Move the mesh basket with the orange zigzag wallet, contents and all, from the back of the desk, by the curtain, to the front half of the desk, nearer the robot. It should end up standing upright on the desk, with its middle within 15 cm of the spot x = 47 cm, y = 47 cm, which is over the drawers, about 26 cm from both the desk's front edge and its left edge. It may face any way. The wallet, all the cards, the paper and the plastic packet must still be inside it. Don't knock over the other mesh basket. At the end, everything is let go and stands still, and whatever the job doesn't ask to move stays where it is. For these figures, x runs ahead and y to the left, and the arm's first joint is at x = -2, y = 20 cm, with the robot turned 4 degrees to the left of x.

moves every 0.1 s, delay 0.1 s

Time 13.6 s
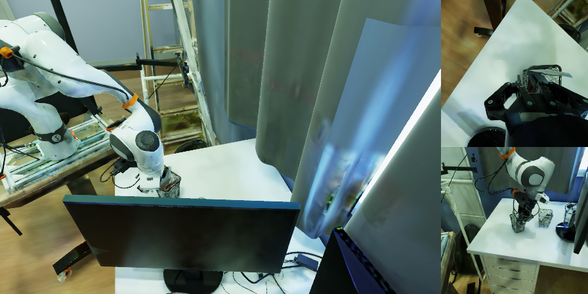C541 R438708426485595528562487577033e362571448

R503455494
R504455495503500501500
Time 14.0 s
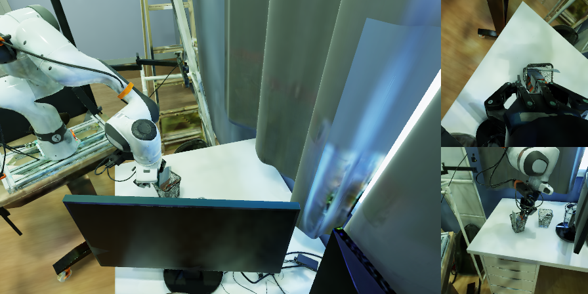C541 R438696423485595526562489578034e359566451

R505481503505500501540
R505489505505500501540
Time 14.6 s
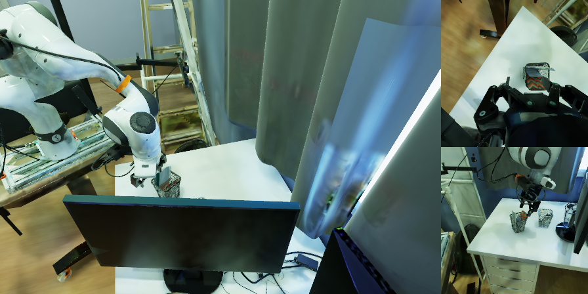C541 R438690422484595526562489578087e357565452

R505497505504500500500
R505498503503500500500
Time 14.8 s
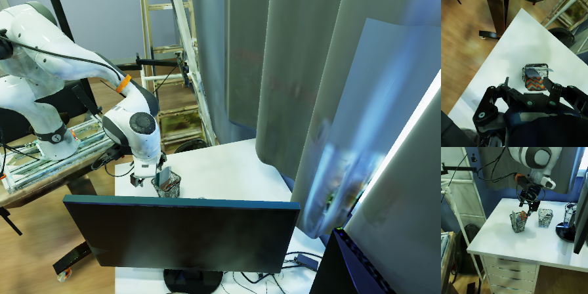C541 R438690423484595528562488578087e357565452

R504500502
R503502501
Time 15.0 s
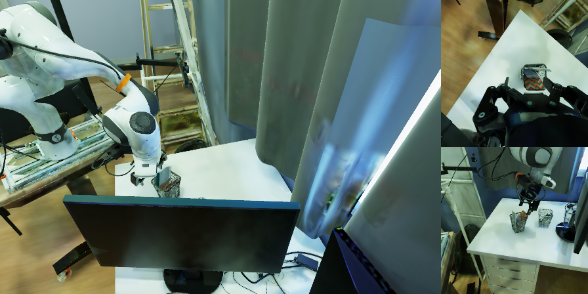C541 R438689423484594529562487577087e357565452

R502504500
R501504499
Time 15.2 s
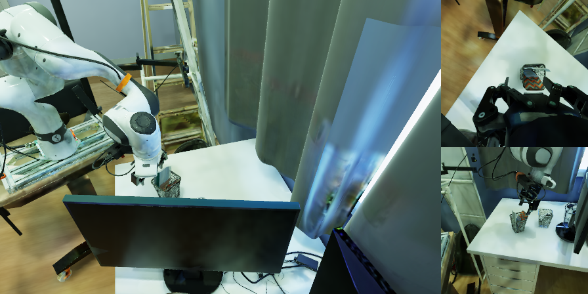C541 R439689423484594530562486577087e358565451

R501503499
hold
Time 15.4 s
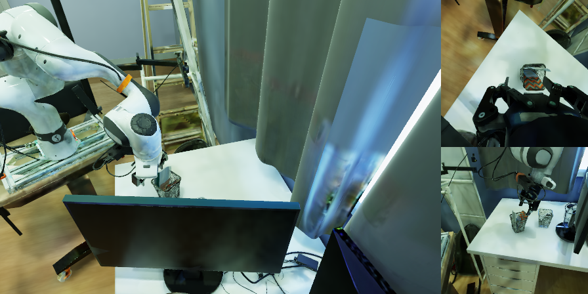C541 R439690423484594530562486577087e358565451

hold
hold
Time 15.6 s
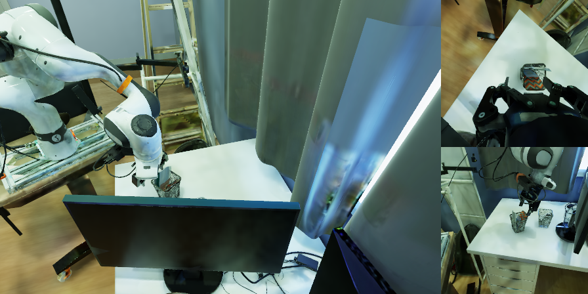C541 R439690423484594530562486577087e358566451

hold
hold
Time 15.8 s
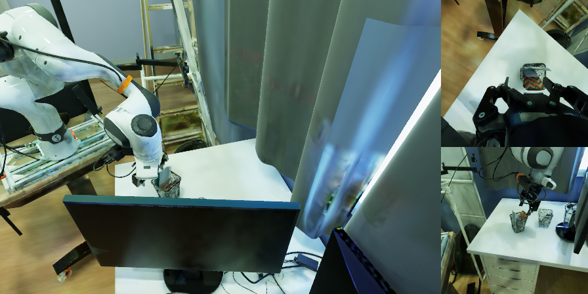C541 R439690423484594530562486577087e358566451

hold
hold
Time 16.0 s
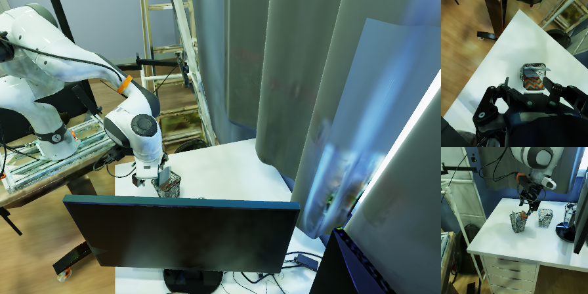C541 R439690423484594530562486577087e358566451

hold
hold
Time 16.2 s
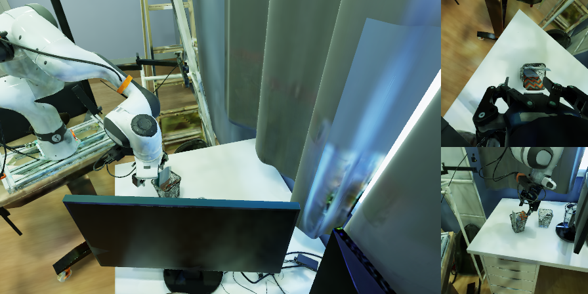C541 R439690423484594530562486577087e358566451

hold
hold
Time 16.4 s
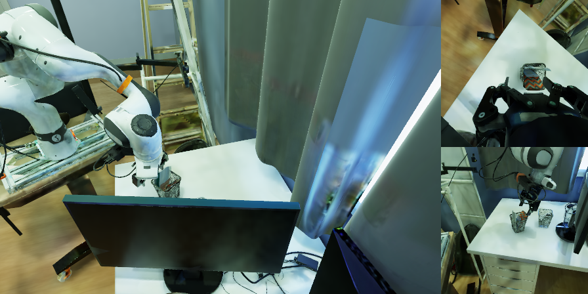C541 R439690423484594530562486577087e358566451

hold
hold
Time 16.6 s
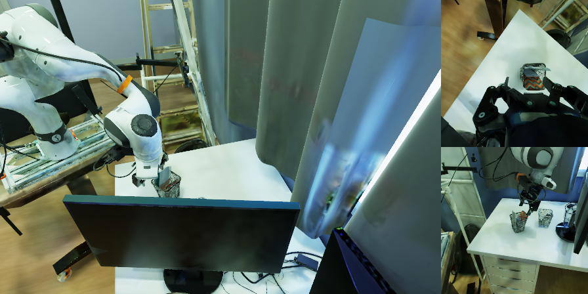C541 R439690423484594530562486577087e358566451

hold
hold
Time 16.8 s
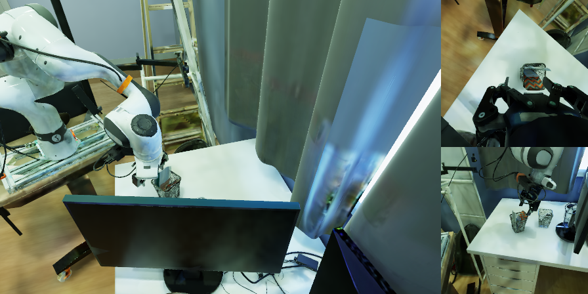C541 R439690423484594530562486577087e358566451

done
